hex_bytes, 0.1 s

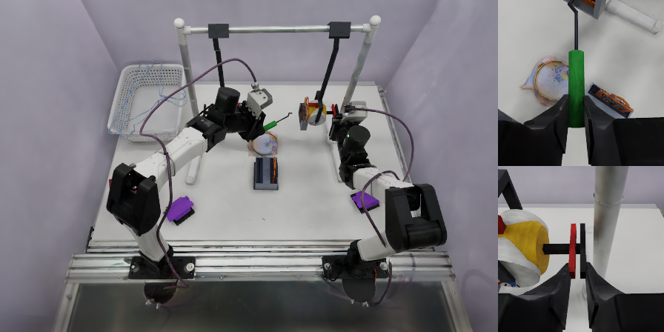R 297 766 623, 0 6 100, 100 -2 0, 17. L 40 738 559, 75 48 46, 54 -4 -84, 17. Camera 956, 0 87 50, 100 0 0

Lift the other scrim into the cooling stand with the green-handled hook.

800800800800800800FFF8027FF824800800800FFF
